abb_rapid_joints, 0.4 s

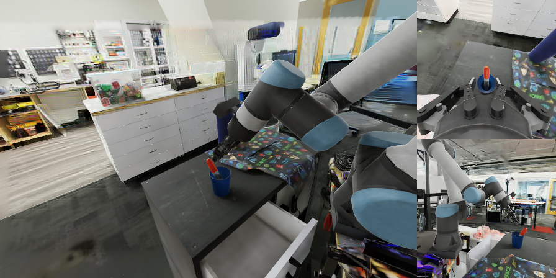R joints -189 -106 153 -173 -90 0, 395 74 166, 58 -9 -81, -15 -99 0, 49. Camera 185 485 448, 47 -77 -44, -87 -48 -9
MoveAbsJ [-188.8,-105.5,152.6,-172.6,-89.9,-0.1], vmax, fine, tool0;
g_MoveTo 49.0;

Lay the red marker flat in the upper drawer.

MoveAbsJ [-189.6,-105.1,152.3,-173.0,-89.4,-1.0], vmax, fine, tool0;
g_MoveTo 49.2;
